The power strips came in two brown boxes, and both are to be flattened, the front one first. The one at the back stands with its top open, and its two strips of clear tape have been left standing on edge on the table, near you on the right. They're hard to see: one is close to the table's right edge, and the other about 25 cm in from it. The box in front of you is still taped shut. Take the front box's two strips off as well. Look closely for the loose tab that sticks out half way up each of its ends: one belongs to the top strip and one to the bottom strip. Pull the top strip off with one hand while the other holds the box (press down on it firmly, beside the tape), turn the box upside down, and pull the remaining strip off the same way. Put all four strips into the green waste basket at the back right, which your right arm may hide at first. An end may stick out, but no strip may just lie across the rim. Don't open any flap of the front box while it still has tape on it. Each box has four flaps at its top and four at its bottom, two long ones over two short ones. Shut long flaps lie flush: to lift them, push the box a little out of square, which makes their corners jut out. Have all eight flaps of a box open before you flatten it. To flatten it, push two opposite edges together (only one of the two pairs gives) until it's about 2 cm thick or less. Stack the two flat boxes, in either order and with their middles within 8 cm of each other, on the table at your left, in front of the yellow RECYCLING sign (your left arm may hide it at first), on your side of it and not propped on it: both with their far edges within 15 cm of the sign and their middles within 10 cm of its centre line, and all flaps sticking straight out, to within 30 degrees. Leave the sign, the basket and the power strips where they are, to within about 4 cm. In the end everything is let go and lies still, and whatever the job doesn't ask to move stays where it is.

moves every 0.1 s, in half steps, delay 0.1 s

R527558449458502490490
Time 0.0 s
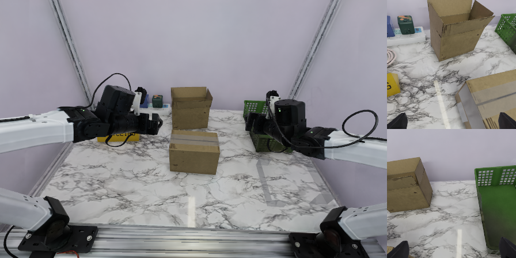C540 R564604392486533593598514510091 L466605383536551578593481469090

R555618396418502481490
R570626367398504479483
R574600362401506485489
R569576374410508487483
R565568384416510490490
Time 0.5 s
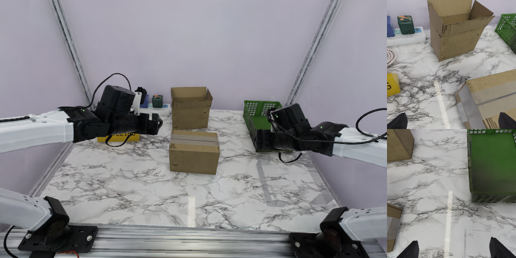C540 R574623374493573567600506504067 L466605383536551578593481469090

R558560399426508490486
R549554415436508491492
R534542437450508493492
R524528455464506495500
R513510474480504498500
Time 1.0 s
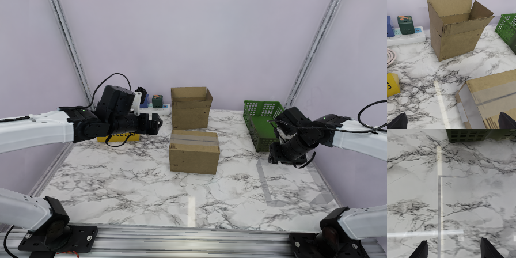C540 R584633360501593536600500497051 L466605383536551578593481469090

R503496487492502501500
R500492494
R498490496
R499490499
R499490499
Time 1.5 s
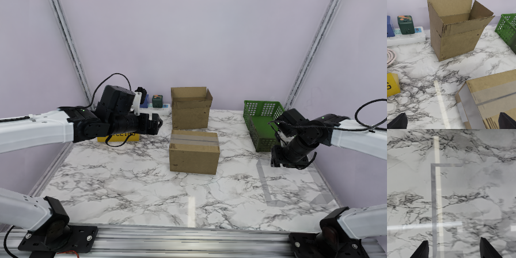C540 R585634358502595532600499496051 L466605383536551578593481469090

R499490499
R499492501
R500496500
hold
hold
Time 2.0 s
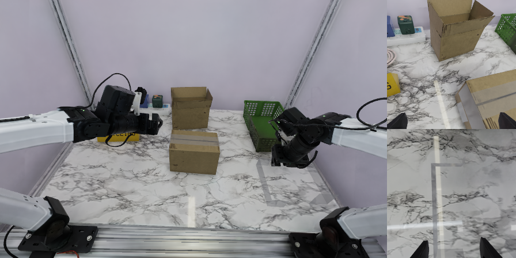C540 R585633358502595532600500496051 L466605383536551578593481469090

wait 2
R480522504500502500495
R463546505500502500495
R448568507
R458590508500502500495
R475602507501504499495
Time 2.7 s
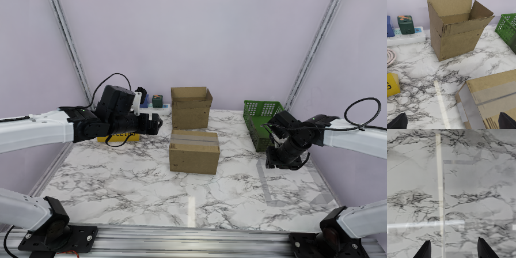C540 R578640358501595530600500497045 L466605383536551578593481469090

R489578509504506498500
R492578512506504500495
R494580513508502499495
R501570508508502499500
R504550504505500497463
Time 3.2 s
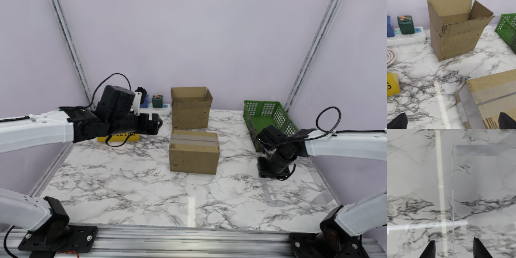C540 R577655358502596528600500495037 L466605383536551578593481469090

R501520508508500499463
R499508510508500499480
R504510504505500497500
R506510502505500497500
R506512502
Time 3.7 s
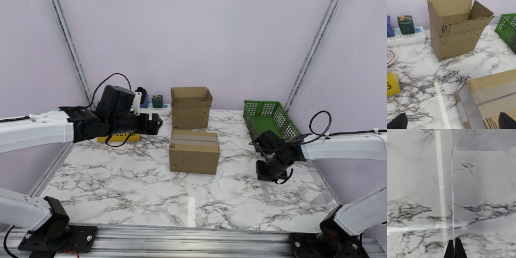C540 R576656359501595530600501495002 L466605383536551578593481469090

R506474508
R507438514
R506404521
R506374527
R511368521
R522378506495498490499
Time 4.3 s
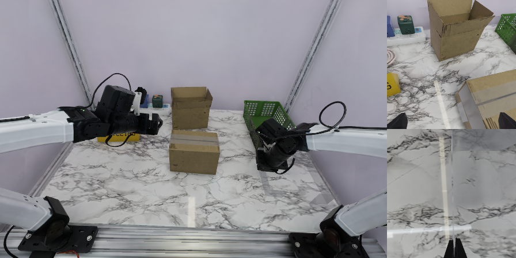C540 R573640365497594535600505494002 L466606383536551578593481469090

R527386497491498489499
R528386495489496488499
R528424490491498489499
R526464483489496488499
R524502476487496488499
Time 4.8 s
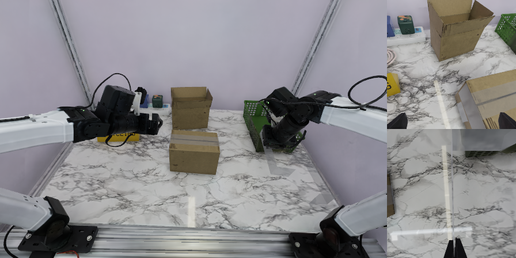C540 R574620368498593537600505493002 L466606383536551578593481469090

R523508480488498489499
R516506488491498492499
R514504491494498492499
R511502494495498493499
R507500498
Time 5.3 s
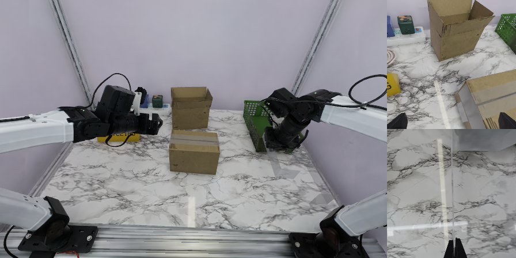C540 R576622365501595532600501495002 L466606383536551578593481469090

R504496501
R500496503
R499494504
R499494504
R499496504
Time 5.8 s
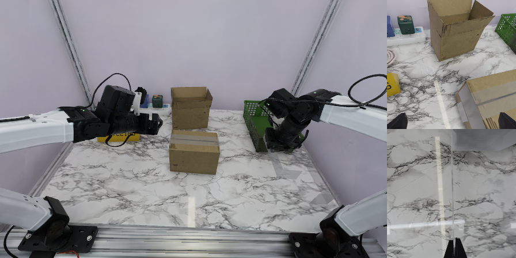C540 R576622365502595531600499495002 L466606383536551578593481469090

hold
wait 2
R509502553500490500499
R518502607499482501499
R529504648497482500499
R524506660496480504499
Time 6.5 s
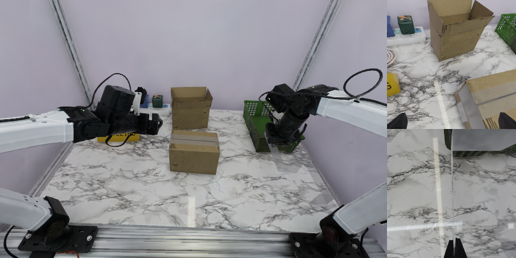C540 R581622378505595530600497495002 L466606383536551578593481469090

R519504650495480506499
R516502642493480507499
R516500648498484509499
R518502652498486509499
R510506640505488510499
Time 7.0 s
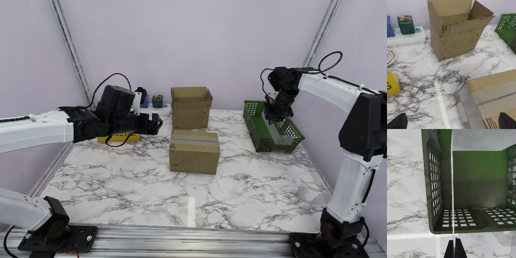C540 R588622412503595531600497500002 L466606383536551578593481469090

R503508626510490509499
R494528588512492508499
R485536572515492510499
R478588540505492510499
R482634524496494507499
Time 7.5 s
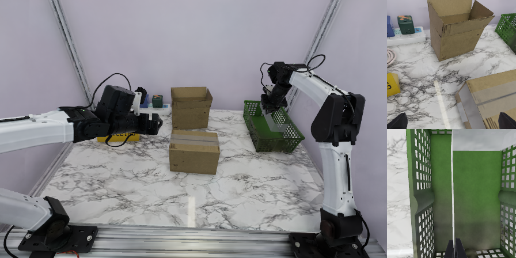C540 R592627432502593538600498501002 L466606383536551578593481469090

R486648504489494506499
R487632497489496506499
R486576504496496507521
R484528510503496508521
R484506512506496508518
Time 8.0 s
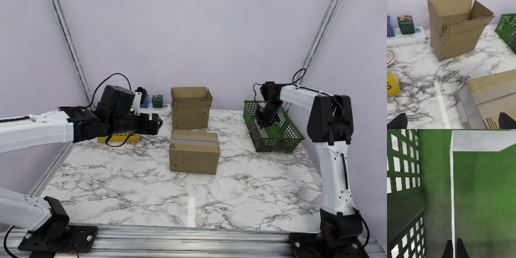C540 R592648430503596529600496502021 L466606383536551578593481469090

R485504508505496510500
R486504504503498508500
R486506501501498508500
R487506497499498507500
R493506496
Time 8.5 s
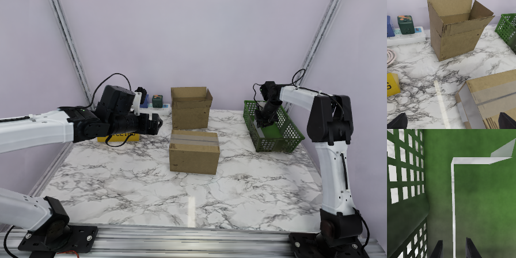C540 R591648431501595531600499502022 L466606383536551578593481469090

R496504496
hold
hold
hold
hold
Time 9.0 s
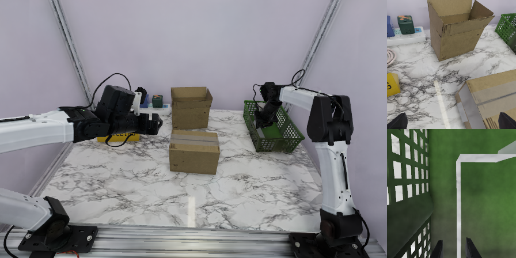C540 R590649431499595530600500503022 L466606383536551578593481469090

R505450464496500499500
R507400429491500498500
R508360422499500499500
R509322433513498501500
R517350438520496502500
R528402429514496502500
R555472386501496499510
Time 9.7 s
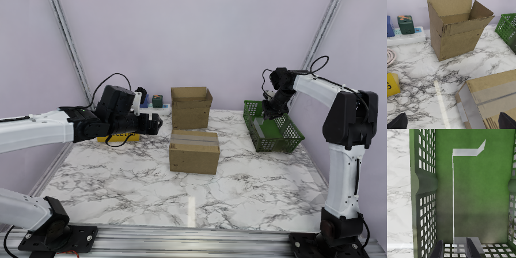C540 R592626418498594535600501504022 L466606383536551578593481469090

R575508364496496499510
R591518346497496497513
R591504348504494498507
R585496362511494499510
R584502363510494501506
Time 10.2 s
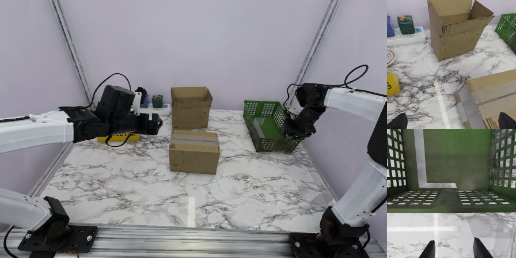C540 R610631386499596528600501501040 L466606383536551578593481469090

R575508379508496499508
R566510393506496500505
R549506423506498500505
R535504448506498500500
R515500474
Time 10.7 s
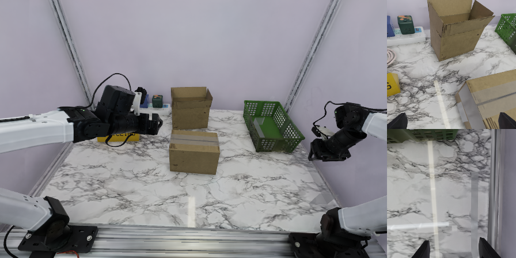C540 R625633364501595531600500496050 L466606383536551578593481469090

R502500489501494501500
R496498499501494501500
R493498502
R494498500
R494498500
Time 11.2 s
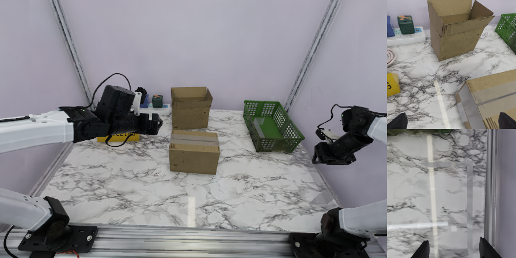C540 R625634363500595531600501497050 L466606383536551578593481469090

R496498502
R497498500
hold
hold
hold
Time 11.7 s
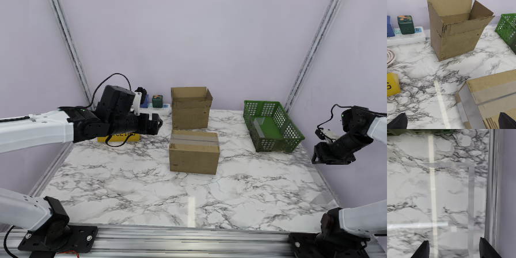C540 R625634363500595531600501498050 L466606383536551578593481469090

R518520492
R537542485
R554562478
R553574485501500499492
R538582499503496497492
R522566509503494497494
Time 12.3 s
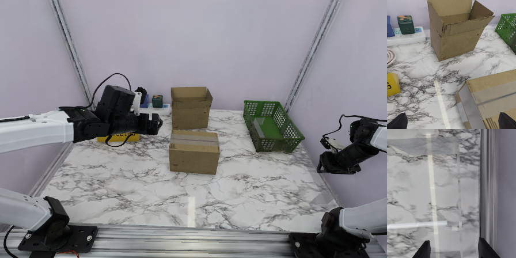C540 R632644358500595530600502496043 L466606383536551578593481469090

R512570513505494497494
R514572518508496497494
R511562515507498498500
R511540512504500498464
R513512519505502497464
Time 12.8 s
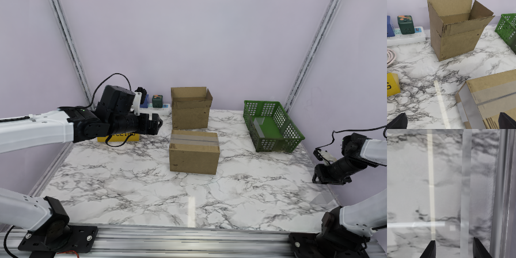C540 R632657357499596529600501500020 L466606383536551578593481469090

R511500518505502497480
R508502509
R506504508
R506504508
R507466514
R507430519
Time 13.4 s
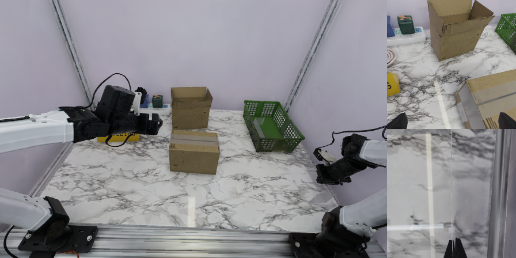C540 R633657358500595531600501499002 L466606383536551578593481469090

R507394525
R501374523
R491372508
R484380494492502506499
R484384488489502506499
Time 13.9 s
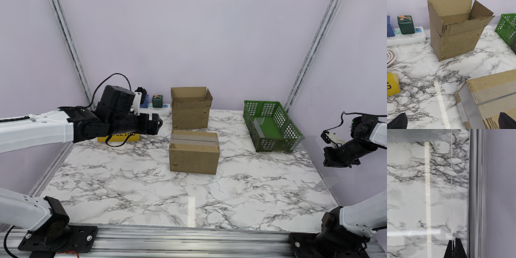C540 R636638367502593537600498500002 L466606383536551578593481469090

R482384487488502505499
R482420481488502505499
R481460476486502507499
R484500467482504508499
R487508470483504507499
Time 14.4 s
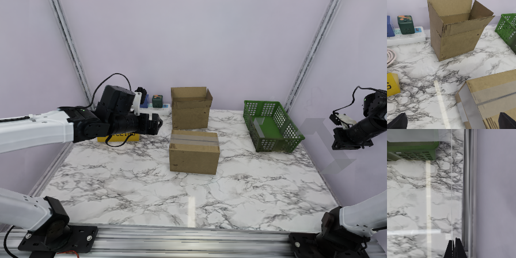C540 R635621368501593536600499500002 L466606383536551578593481469090

R492502479489504504499
R493498483492504503499
R495498488494502500499
R498496493
R501494499
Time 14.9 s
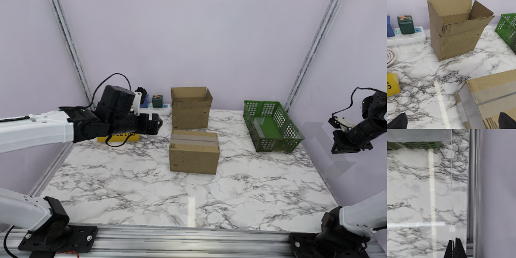C540 R633622366499595531600502499002 L466606383536551578593481469090

R503494503
R504494504
R503498503
hold
hold
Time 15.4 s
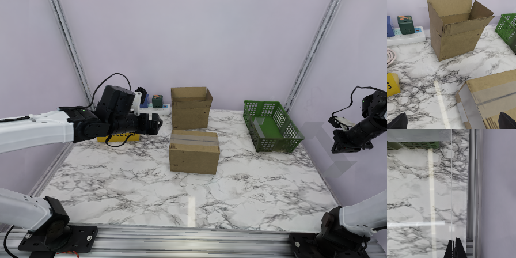C540 R633621366500595531600501499002 L466606383536551578593481469090

hold
R485500553501504501499
R471500605501508501499
R455502650499506501499
R452506663499506501499
R454506657497506500499
R455504647496506499499
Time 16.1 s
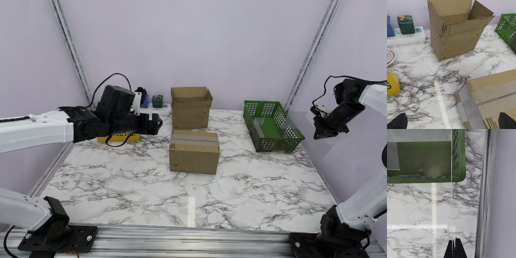C540 R624622390498596529600502502002 L466606383536551578593481469090

R455502647496504499499
R454506643493502499499
R461512644500500500499
R468516642507500498499
R482550614
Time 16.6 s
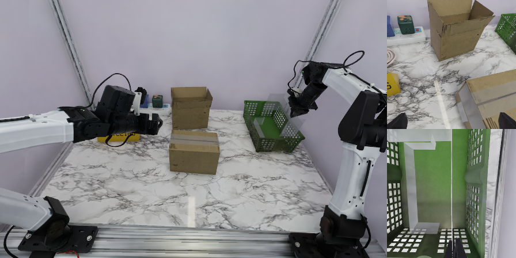C540 R614622425497594534600501504002 L466606383536551578593481469090

R491578591
R499612574497504500499
R503630575499502499499
R502620549496502499499
R502600531496502499499
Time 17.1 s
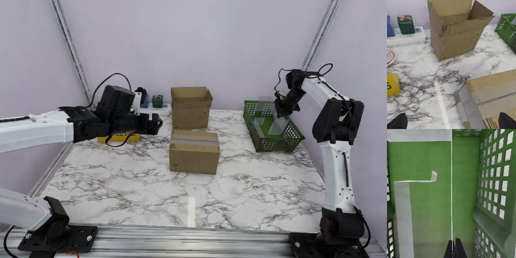C540 R613642440498595532600501504002 L466606383536551578593481469090

R502554513499502499521
R502522507504500498521
R502514504504500498518
R501508501
R503492505
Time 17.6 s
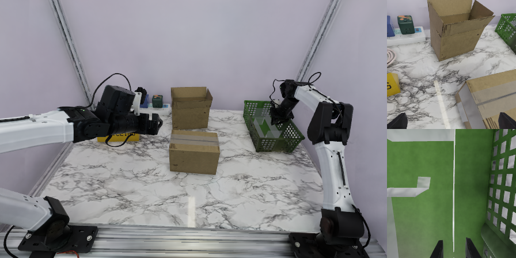C540 R613651440498596529600502503022 L466606383536551578593481469090

R501484508507500498500
R502486504
R501486501
R500486500
R500484500
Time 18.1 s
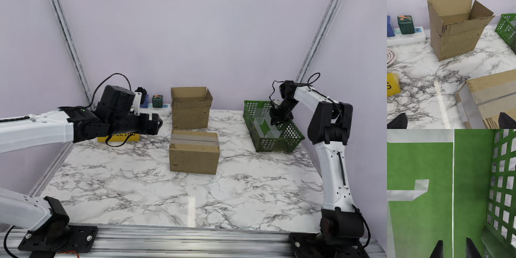C540 R613651441498595531600501503022 L466606383536551578593481469090

R500486500
R500494500
hold
R500506497
R500508497
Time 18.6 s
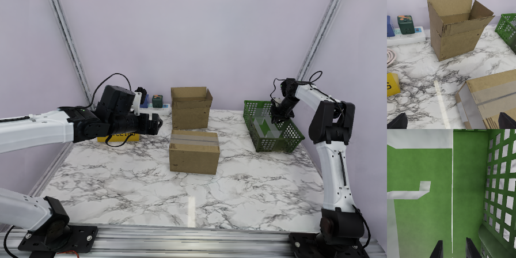C540 R613648441498595532600501503022 L466606383536551578593481469090

R500506497
R500506497
R499506499
R499506499
R500506497
R501506499
R500464455494500500500 L511504491509522526485
R500420409492500501500 L522506482519544551485
R494376386495502506500 L530508476524558567476
R491330393508502509500 L536506471526562571485
R464346420516504522500 L541500472525562568475
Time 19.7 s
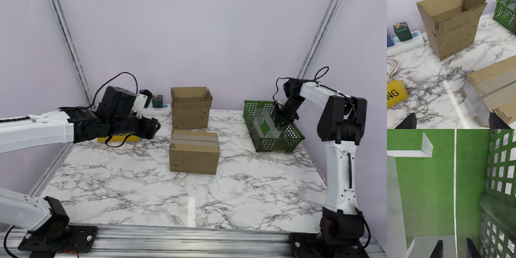C540 R613636427498596528600501503022 L468608380538554575587506451062

R439398427509504532500 L541490475528562565484
R393462422494502549500 L544478480529562561476
R356500415485500559500 L546476482531560559485
R329504413486498567505 L557478484529558558476
R319484418493498571505 L563482486530554556484
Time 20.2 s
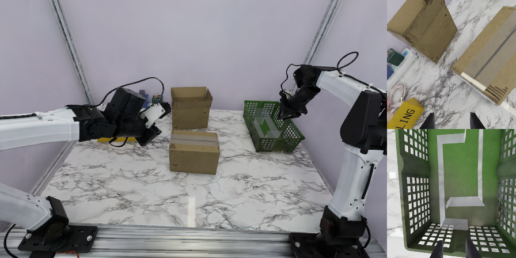C540 R596624410479594528598521502024 L475609376542560568556542429028

R320462426500500575505 L589494490529550549480
R320454432502502576500 L607506493524544542489
R311446439505498582500 L615520500519534533492
R303440446507492589500 L614526504514524523500
R314448448507484597505 L588516509512514513495
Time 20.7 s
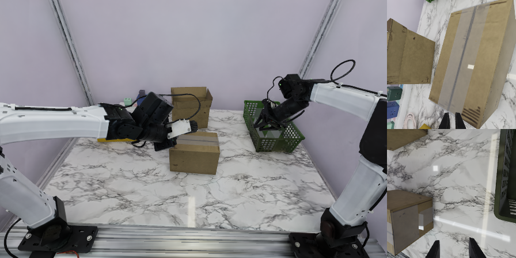C540 R563620392445579526582557503029 L494617372544567560520558421002

R330454448509478604505 L572498513512508505500
R380490463505480603505 L546478514513504498500
R419516479500480599500 L531466514511502494500
R455542490494484585500 L521462513509500492500
R476566494489486573500 L518464510508500494500
